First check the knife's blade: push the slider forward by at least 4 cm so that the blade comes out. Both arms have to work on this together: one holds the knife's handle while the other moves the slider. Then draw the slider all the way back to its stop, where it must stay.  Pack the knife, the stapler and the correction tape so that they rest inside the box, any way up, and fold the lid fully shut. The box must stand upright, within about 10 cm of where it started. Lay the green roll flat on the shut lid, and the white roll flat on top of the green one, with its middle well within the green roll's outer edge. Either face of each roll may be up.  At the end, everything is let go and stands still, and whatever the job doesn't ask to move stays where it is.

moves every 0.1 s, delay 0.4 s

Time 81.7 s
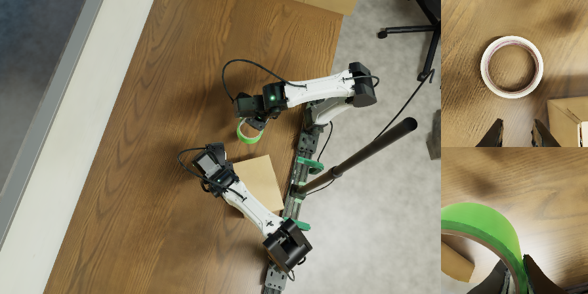C576 R532793347488599510550497586010 L499802309498590543599497511023

R503487460498507505490 L482495520503504503505
R503488459498507505490 L482494520503504503505
R504489459498507505490 L483493519504504503500
R505491459498507505490 L483494519504504504505
R505493459498507505490 L484494518504504503505
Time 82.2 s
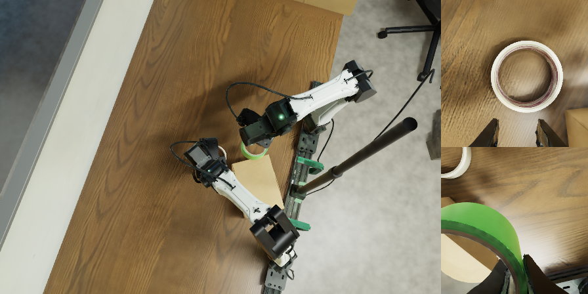C576 R535788331487599511549497587010 L494807313499593537600498508031

R504493462498506505490 L485494517504504503500
R501492472498506505490 L487491517505503503500
R500492477497506505490 L488490515505503503505
R498492479497505505490 L489490514505503503505
R499493478497504505490 L490490514505503502500
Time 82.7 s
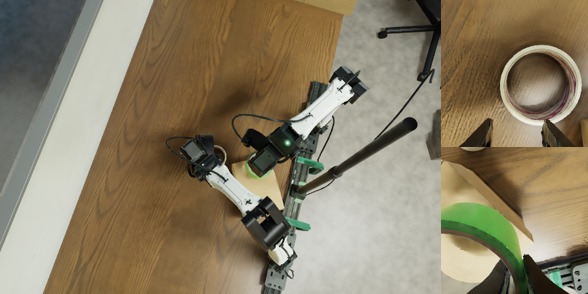C576 R539789314487598512550496587010 L491812315500594533600498507038

R498493480498504505490 L491490513505503502500
R497492483498503505490 L491489514505503502500
R496491484497503505490 L491488514506503503500
R496491485497502505490 L490488514506503503500
R496491484497502504490 L491488514506503503500
